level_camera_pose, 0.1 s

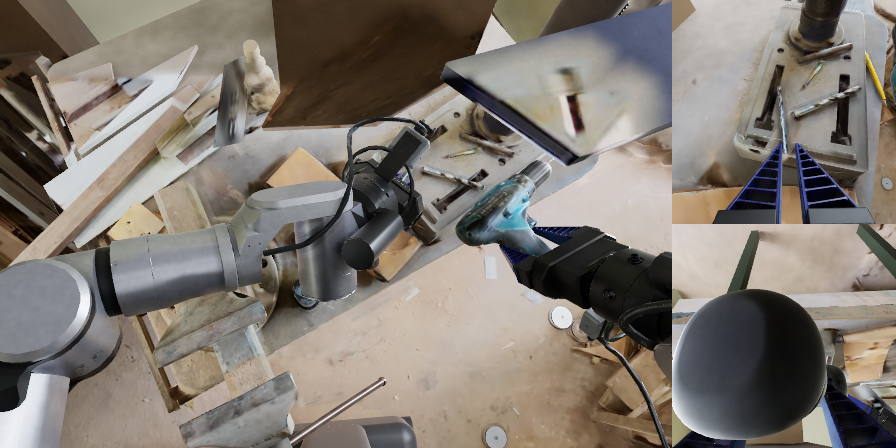R 278 615 151, -25 84 47, -88 0 -47, 57. L 111 644 263, 47 69 56, 77 0 -64, 17. Camera 729, 0 96 28, 100 0 0
R570654288475584547412500453057 L528661316547569556577500436017

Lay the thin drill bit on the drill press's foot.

R570654288475585547412500453016 L528661315547569555576500435016
